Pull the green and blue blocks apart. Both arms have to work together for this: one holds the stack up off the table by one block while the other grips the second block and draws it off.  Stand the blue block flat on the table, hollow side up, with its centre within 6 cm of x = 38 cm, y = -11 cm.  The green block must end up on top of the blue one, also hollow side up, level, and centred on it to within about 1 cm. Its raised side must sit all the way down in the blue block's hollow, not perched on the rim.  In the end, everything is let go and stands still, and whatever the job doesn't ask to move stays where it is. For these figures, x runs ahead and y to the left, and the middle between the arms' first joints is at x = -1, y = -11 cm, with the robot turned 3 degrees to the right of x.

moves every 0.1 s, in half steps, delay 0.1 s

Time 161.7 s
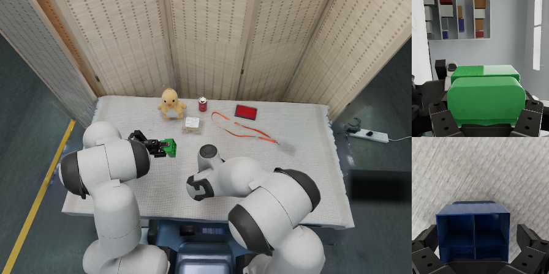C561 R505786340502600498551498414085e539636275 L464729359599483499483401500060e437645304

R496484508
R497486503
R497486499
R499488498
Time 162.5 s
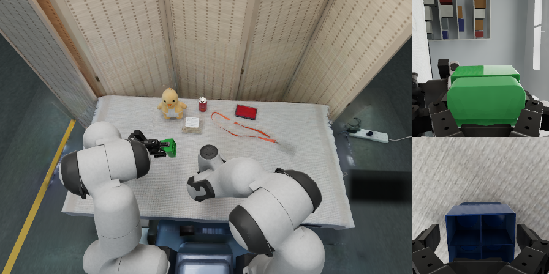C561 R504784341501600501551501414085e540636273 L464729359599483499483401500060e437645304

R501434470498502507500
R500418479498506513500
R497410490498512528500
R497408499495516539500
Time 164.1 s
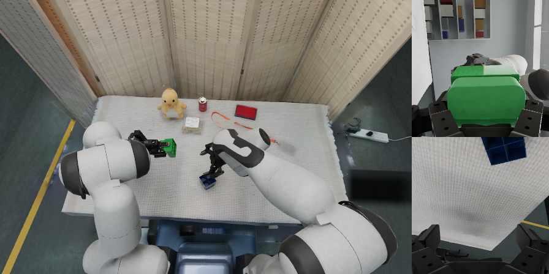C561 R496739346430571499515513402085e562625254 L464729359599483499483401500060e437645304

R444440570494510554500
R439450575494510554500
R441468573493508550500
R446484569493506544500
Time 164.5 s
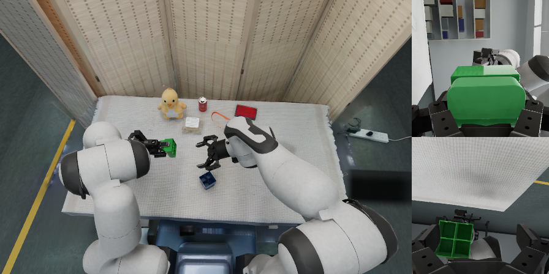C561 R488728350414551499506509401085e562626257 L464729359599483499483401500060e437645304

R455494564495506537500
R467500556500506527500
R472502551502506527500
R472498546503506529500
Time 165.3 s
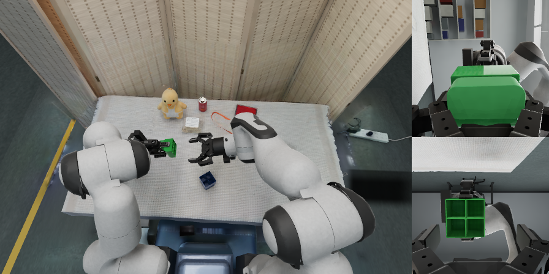C561 R481726353404529498502499400085e557629266 L464729359599483499483401500060e437645304

R478506544505506524500
R482506543507506517500
R488506541508504512500
R490502541509504510500
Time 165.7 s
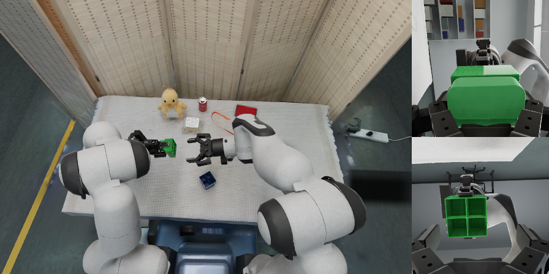C561 R479726354402522498501496400085e555630270 L464729359599483499483401500060e437645304

R490500541509504510500
R491502540509506510500
R492506534509504508500
R494510523506502505500
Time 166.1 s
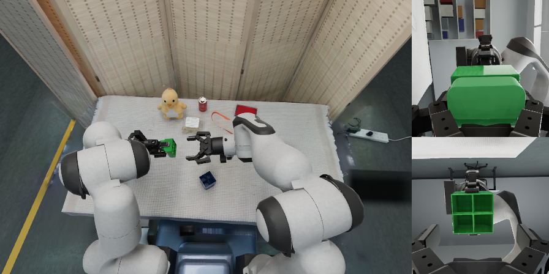C561 R479725357402519500500499400085e555631271 L464729359599483499483401500060e437645304

R495508512
R497502503
R497496499
R501492496
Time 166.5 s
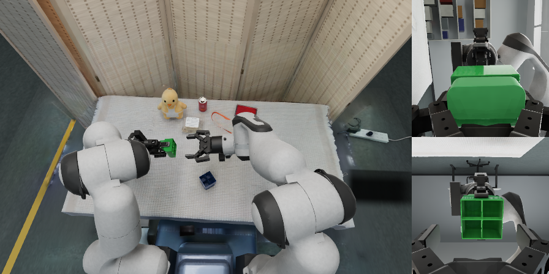C561 R478727360402517501499500400085e553633274 L464729359599483499483401500060e437645304

R503492495
R503492495
R503492495
R474498496
R444502494
R427508495
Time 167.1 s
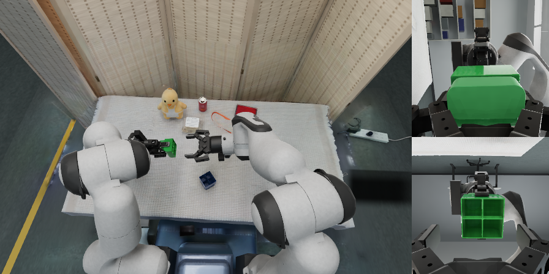C561 R476726360401516501499500400085e553633274 L464729359599483499483401500060e437645304

R420516498
R427522502
R437526507
R449528512
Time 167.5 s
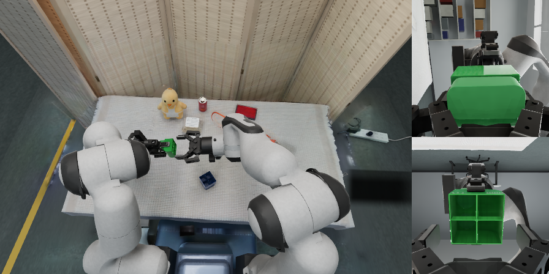C561 R465726358401515501499501400085e550633274 L464729359599483499483401500060e437645304

R458530513
R464528513
R472526511
R476524510
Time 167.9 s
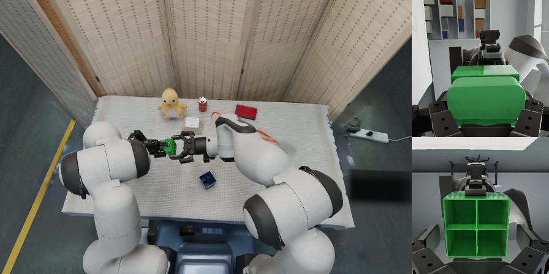C561 R461727358401515501500500400085e548634275 L464729359599483499483401500060e437645304

R480522508
R487518504
R491514499
R493514498
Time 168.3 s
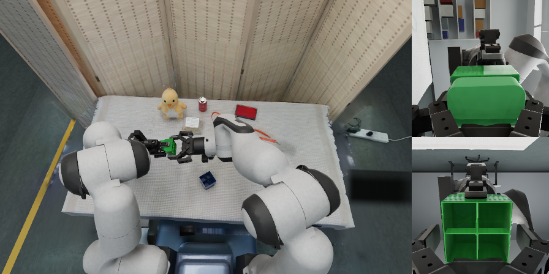C561 R459727358401515500500500400085e548634276 L464729359599483499483401500060e437645304

R495514497
R497512497
R497512497499502496460
R497512497499502496460
R497512497499502496460
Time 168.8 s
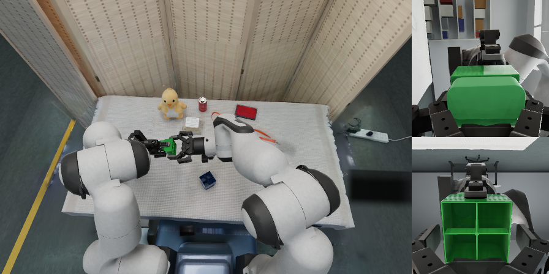C561 R459727358401515500500500400069e548634276 L464729359599483499483401500060e437645304

R497512497499502496460
R496512495499502496460
R496512495499502496460
R496512495499502496460
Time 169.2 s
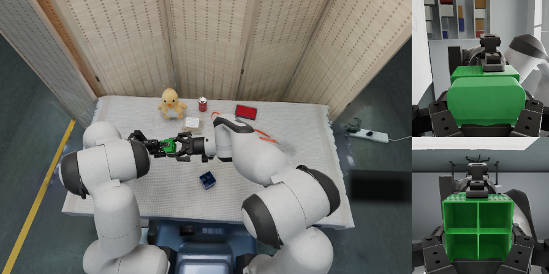C561 R459727358401515501499500400060e547634276 L464729359599483499483401500060e437645304

R498512494
R498512494
R500510494
R500510494 L503498501
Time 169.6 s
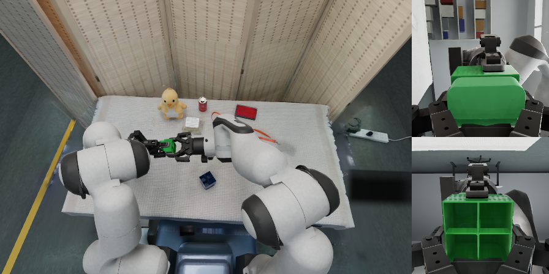C561 R459728358401516502498500400060e547634276 L463729359599483499483401500060e437646304

R501508496 L503496501
R501508496 L503496501
R501508496 L503496501
R501508496 L503496501
R501508496 L503496501
R500508494 L503496501
R500508494 L503496501
R500508494 L503496501
R500508494 L502496499
R500508494
R500508492
R500502494 L500500500499500498525
R503494495 L498502501499500498525
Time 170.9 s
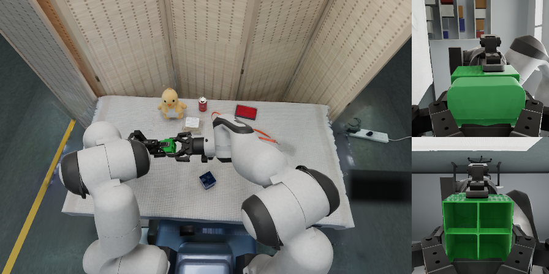C561 R459728359401516502498500400060e547634276 L464729359599483499483401500060e437646304

R503494495 L497502499499500498525
R503492495 L496504499500498500518
R520480498 L479512498498498501505
R538472501 L464516499
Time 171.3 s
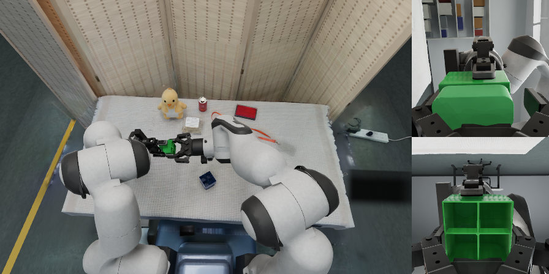C561 R458729358402518502498500400060e547634275 L464728360598482497482402499085e437646304

R561468500 L447520498
R575468493 L432526496
R586472486502494493490 L429530493
R590478481502492487490 L430532490
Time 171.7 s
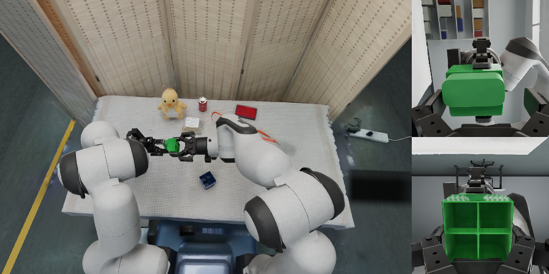C561 R464728359402519504496501400060e549633274 L460727361598482498482402498085e435646305

R587480475507492475490 L445532490
R584484472510492465490 L457530488
R580490467512492459490 L469528489
R576492462513490454490 L477526486
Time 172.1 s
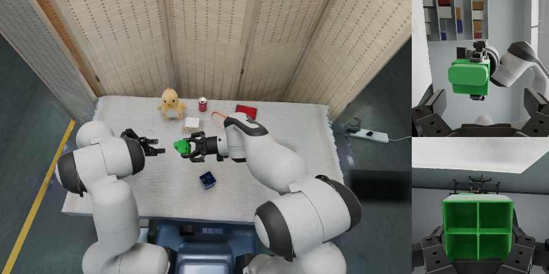C561 R477729357406534502500508400060e555629267 L454728361598482499482402499085e432648307

R573502459513490454490 L481524487
R568510456512488452490 L481524485
R561520454512488452490 L481524485
R557528453512486452490 L481524485
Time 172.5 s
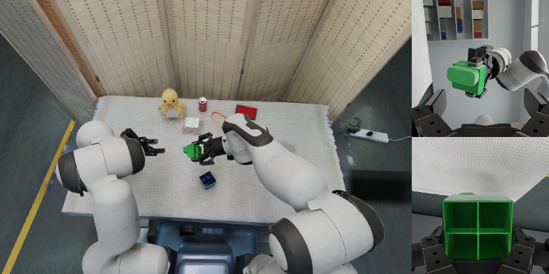C561 R488731352417556502508515401060e560626258 L454729361598482499482402500085e432649307

R550536453512486452490 L484520488
R547540454512486450490 L487514493
R541546458510486451490 L495508497
R538548461510486451490
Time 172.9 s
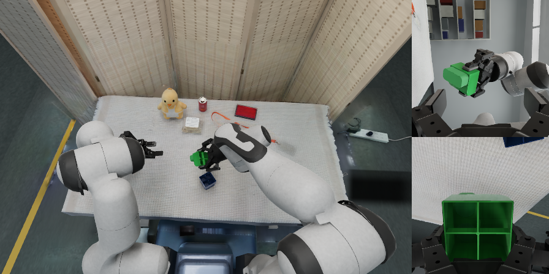C561 R494739346434575501519518404060e562625253 L451732359598482499482402501085e431650308

R533550465510484451490
R530554470510484451490 L502496499
R527556473507484450490 L502496499
R525560478506484450490
